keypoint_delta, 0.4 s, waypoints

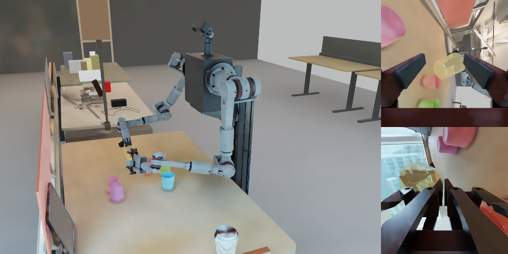R -335 808 1735, 32 37 -87, 2 92 40, 3. L -333 779 1627, -55 22 81, 5 -96 29, 71. Base. Head 0 50. Camera 956, 0 34 94, 100 0 0

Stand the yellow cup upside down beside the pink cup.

R494520500503439491507433478 L524512508481443473485459518 B500500500 E500499
